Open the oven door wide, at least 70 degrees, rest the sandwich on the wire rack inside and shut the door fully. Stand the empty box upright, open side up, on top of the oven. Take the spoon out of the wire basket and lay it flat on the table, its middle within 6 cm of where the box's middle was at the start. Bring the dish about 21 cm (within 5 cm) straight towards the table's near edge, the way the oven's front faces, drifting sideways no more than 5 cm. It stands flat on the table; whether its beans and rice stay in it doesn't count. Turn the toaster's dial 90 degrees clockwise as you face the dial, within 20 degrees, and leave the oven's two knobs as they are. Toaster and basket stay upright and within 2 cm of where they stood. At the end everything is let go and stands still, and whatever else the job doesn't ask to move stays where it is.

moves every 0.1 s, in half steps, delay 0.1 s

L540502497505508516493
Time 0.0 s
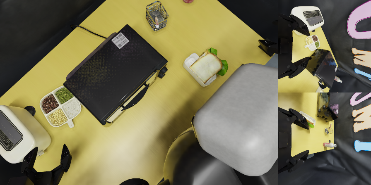C580 R622691347438560551564502577092e642671234 L428693241493559581599497511093e512670160

L580504491510516535493
L609512484512520541486e619344382
L626522473508522541489
L638526477509526541484e547328414
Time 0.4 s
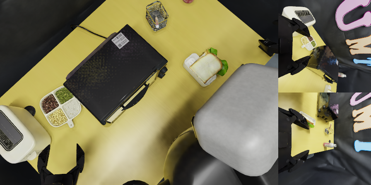C580 R622691347438560551564502577092e642671234 L441691241487548587597525501083e528655149

L642526482511526542488e529372450
L640524499512528545484e517426477
L627524514513526543489
L600516529516524543488
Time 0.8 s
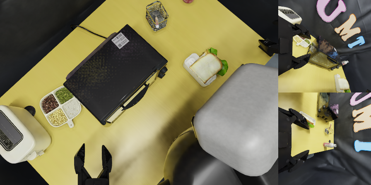C580 R622691347438560551564502577092e642671234 L467694241489536593580558487065e534634139

L580514537516524543492e494520506
L570512552515524544491e489532508
L570512561515524547494
L566508572517524548491
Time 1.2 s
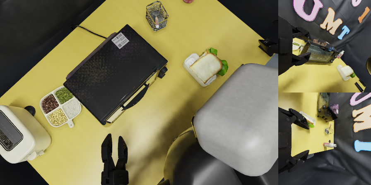C580 R622691347438560551564502577092e642671234 L484697249496524597552583482054e534638141

L559504580518524546493e489550519
L554502577517522541492e482544516
L553502570516520538494
L530498541509512521500
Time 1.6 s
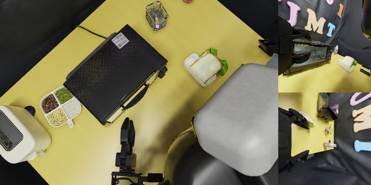C580 R622691347438560551564502577092e642671234 L497700264507514599518597485045e533647145

L507492517504502505500e489504499
Le489494492
L505500498
hold
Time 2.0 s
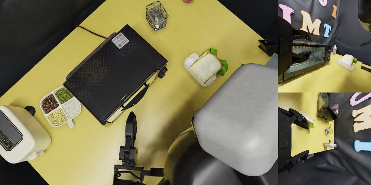C580 R622691347438560551564502577092e642671234 L499699268509511599512598488043e532650146

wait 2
L506500531506500506500
L510500562513500514500
L508496566511500508488e469536515
L503498554506500501488e454524500
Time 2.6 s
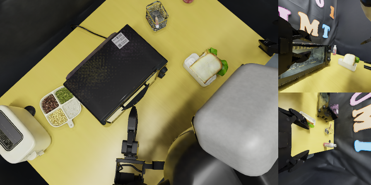C580 R622691347438560551564502577092e642671234 L500699275508508599506599492041e532654149

L509502525501502498461
L505500507501502498466
L500500500500500500479e475494487
L500500500500500500482e477494488
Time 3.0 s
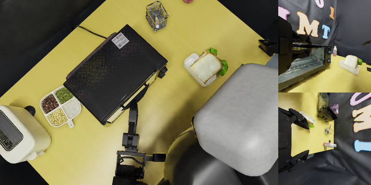C580 R622691347438560551564502577092e642671234 L500699279508506599506600493019e527657149

L501500498500500500482
L500500500500500500482
L508502493504500505490
L518504484509500509490
